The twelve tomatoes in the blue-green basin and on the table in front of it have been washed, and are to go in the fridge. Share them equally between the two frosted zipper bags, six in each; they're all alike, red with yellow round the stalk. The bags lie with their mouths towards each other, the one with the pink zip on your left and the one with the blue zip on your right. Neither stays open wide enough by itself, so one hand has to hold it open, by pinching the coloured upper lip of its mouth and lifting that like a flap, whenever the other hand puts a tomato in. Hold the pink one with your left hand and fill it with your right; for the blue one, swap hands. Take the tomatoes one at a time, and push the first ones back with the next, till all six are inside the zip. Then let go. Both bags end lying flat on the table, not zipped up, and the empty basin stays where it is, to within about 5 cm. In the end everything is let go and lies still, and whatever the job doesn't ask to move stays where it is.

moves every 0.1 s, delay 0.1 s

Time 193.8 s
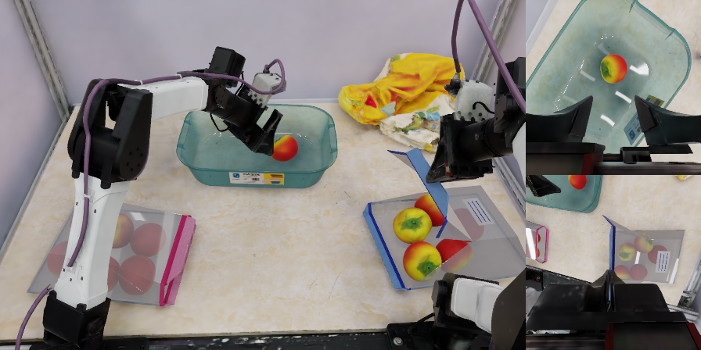C544 R572634386470574560595525517004 L501668450561569539554499416086

L525523520
L521517521503497500500
L517514520503497500500
L516514518502497500500
L514514515502497501500
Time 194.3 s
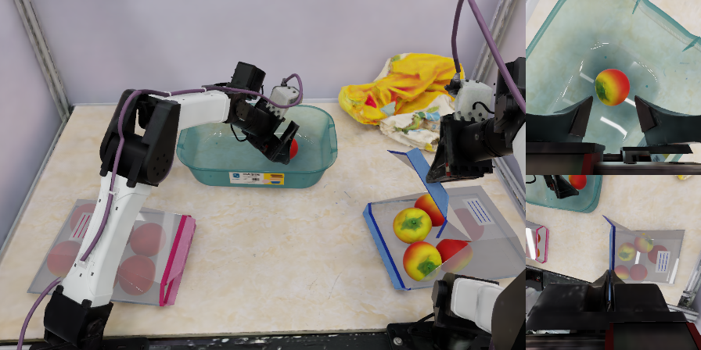C544 R572634386470574560595525517004 L510678455562568538553499415086

L512513513501497501500
L510511510501497501500
L507508508501497501500
L504505506501497501500
L502502506501497501500
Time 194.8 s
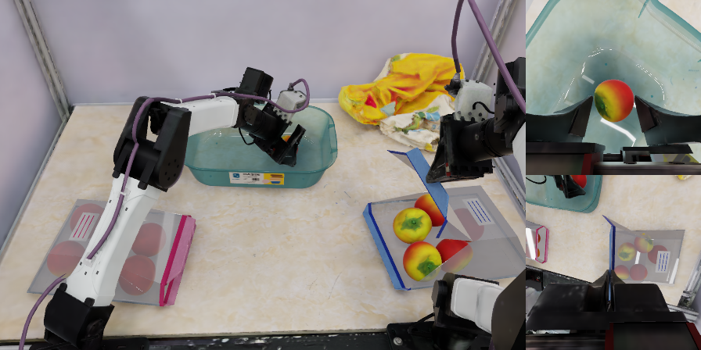C544 R572634386470574560595525517004 L514683458562568538553499415086

L502501506501497501500
L502500506501497501500
L501502504501497501500
L501503502
L500504501
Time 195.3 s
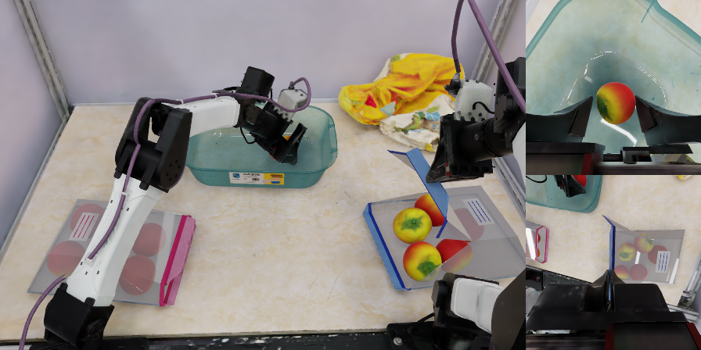C544 R572634386470574560595525517004 L514682459562568540555500416086

L500503501
L499502501500500500460
L500499501500500500460
L500498500500500500460
L500498501500500500460
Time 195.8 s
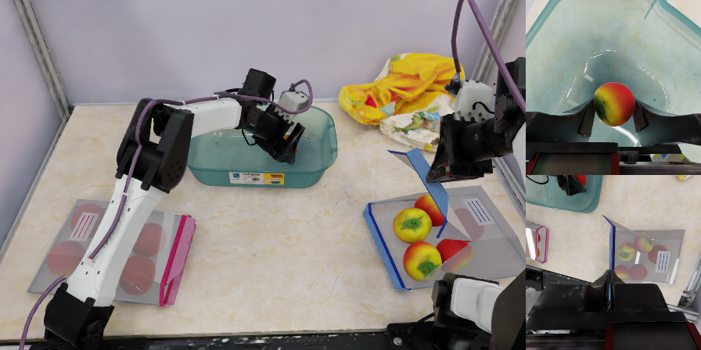C544 R572634386470574560595525517004 L514684459560569541556500417067

L499498500500500500460
L500498500500500500460
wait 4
L497492499
L496485497
L493470495
L491454491
L493433487
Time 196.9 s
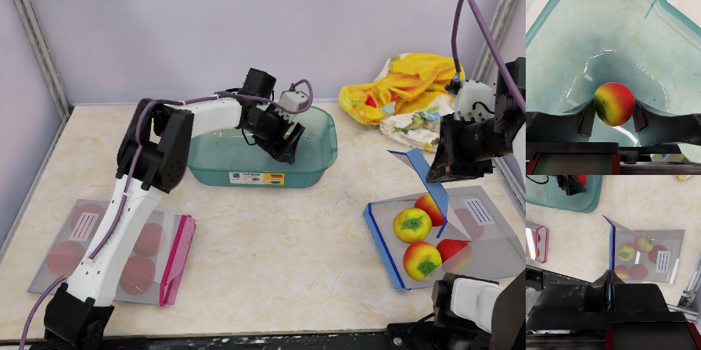C544 R572634386470574560595525517004 L514684458560570540556500417066

L497413485
L503396486505501496490
L506390483506501495490
L511399468505502494490
L513413455504503494490
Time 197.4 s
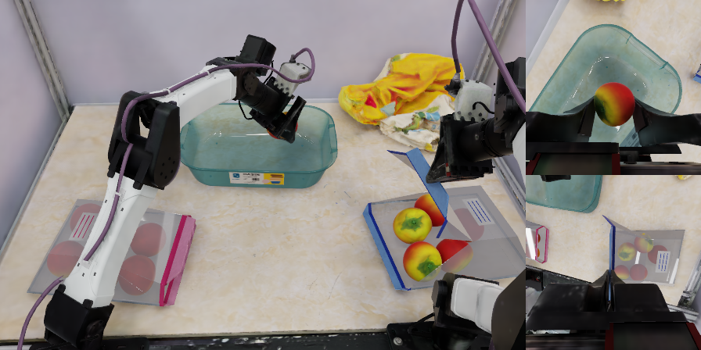C544 R572634386470574560595525517004 L513664456559570539556499417066

L514435439502504493490
L516451431503505492490
L517467428504505490490
L521471432507505487490
L524475437510506483490
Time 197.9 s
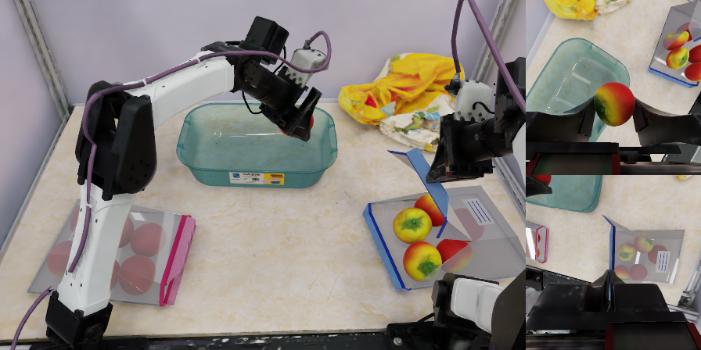C544 R572634386470574560595525517004 L520644430565567534550496413066

L525476440511506481490
L526478442512506479490
L528479443512506478490
L531483443513506477490
L533487444512506476490
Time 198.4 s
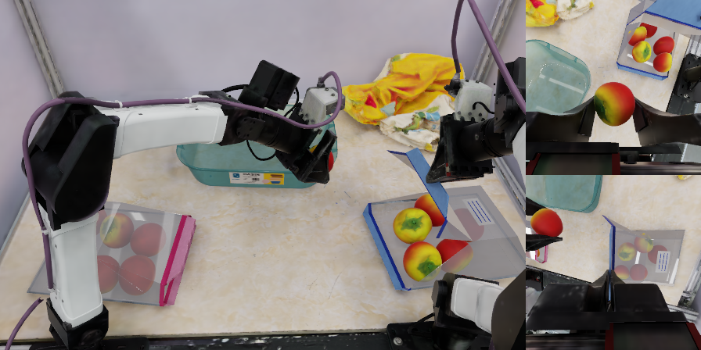C544 R572634386470574560595525517004 L527646405575558530541494409066

L537494448512505476490
L539498453511505476490
L542506465511504475490
L545514475510504475490
L548527488509504477490
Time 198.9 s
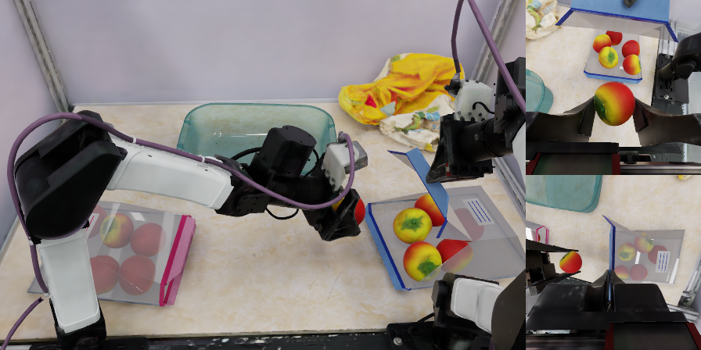C544 R572634386470574560595525517004 L540653380587543524528496404066

L546535494508504479490
L546526499508504479490
L548513500509504478490
L552494502509504477490
L556479505509504476490
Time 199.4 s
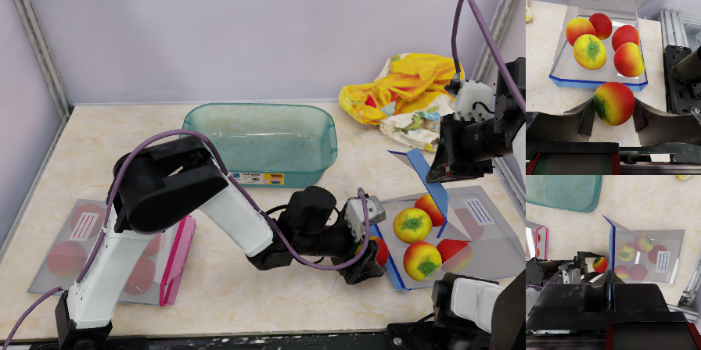C544 R572634386470574560595525517004 L556680376593531519521497402066

L552473506508503479490
R499497501 L547478505506502485490
R498497502 L538485502504502490490
R498496502 L534488498503502492490
R498496502 L529488496502502494490
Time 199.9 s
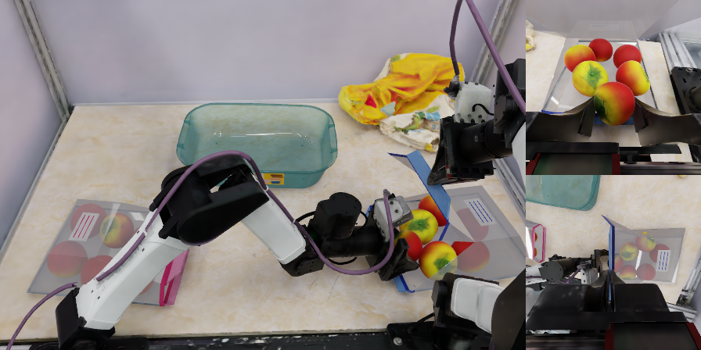C544 R572635386471575559596523517004 L573679380597516520520500402066

R498496502 L526489496502502495490
R498496502 L519491497501501496490
R498496502 L515492496501501496490
R498496502 L510492496501501496490
R498496502 L507491496501501496490
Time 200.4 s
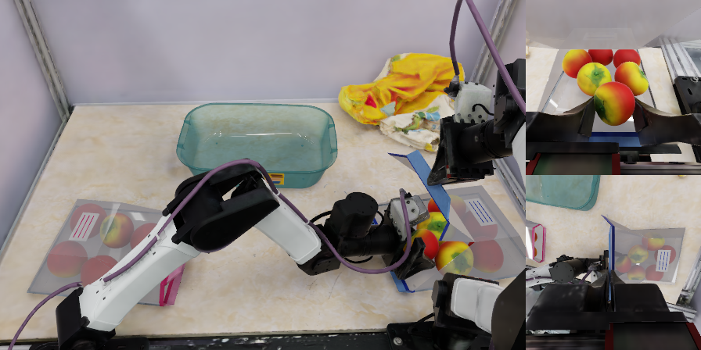C544 R573635386471575559596523517004 L581679381597515519519500402066

R498496502 L506491495501501496490
R498496501 L505491495501501496490
R498496501 L505491495501501496490
R498496501 L505491495501501496490
R498497502 L505492496501501497490
R498497502 L504492496501501497490
R498497502 L504492497501501497490
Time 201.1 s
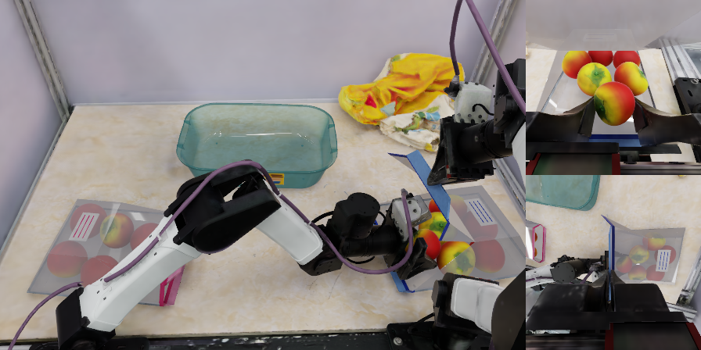C544 R573635386471575559596523517004 L582679381597514519519500402066

R499497501 L503492497501501497490
R499497501 L503493497501501497490
R499497501 L502493497
R498498501 L502494498
R498498501 L501496499
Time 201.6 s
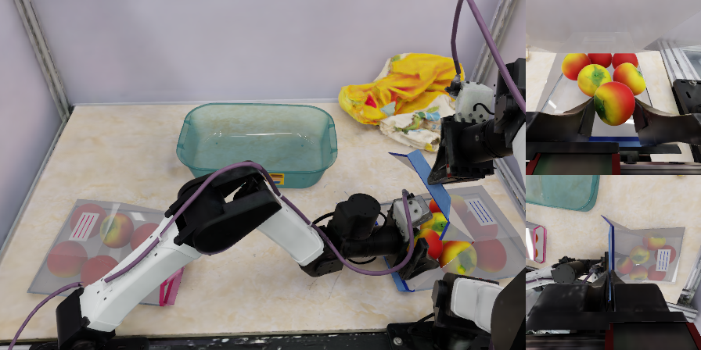C544 R573635386472575560596524516004 L582678380597512519519501402066

R498499501 L500498500
R498499501
L498501502
L498502502
L498502502
L498502502
L498502502
L498502502
L498502502
L498502502
L498502502
L498502501500500501521
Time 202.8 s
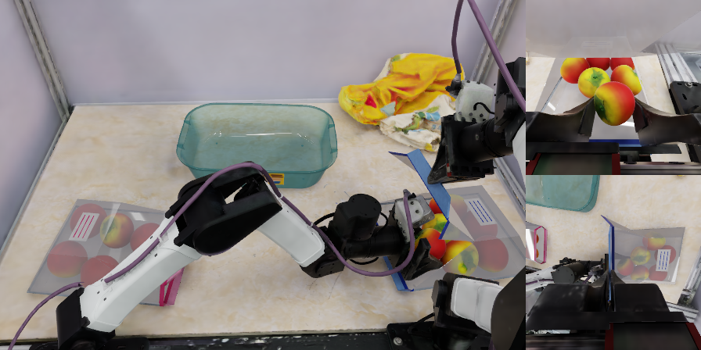C544 R573635386472575560596524515004 L583677379598510518518501402066

L499502500500500501521
L499502500500500501520
L499502501
L499502502
L499502502
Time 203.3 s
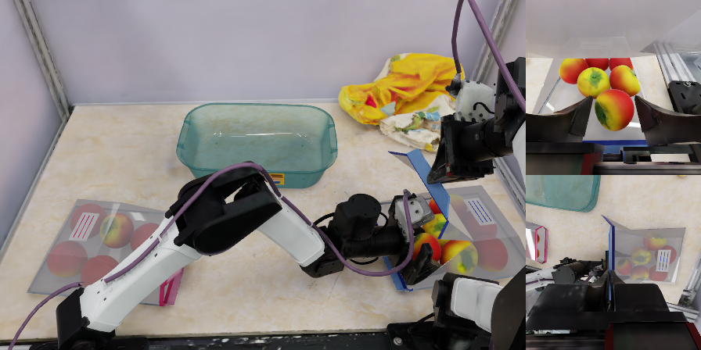C544 R572635386471575560596525516004 L583677379598510517517501401086

L499502502
L499502502
L499502501
L499502501
L499502501
L499501501
L499502501
L499502500
hold
hold
L499502501
L499502501
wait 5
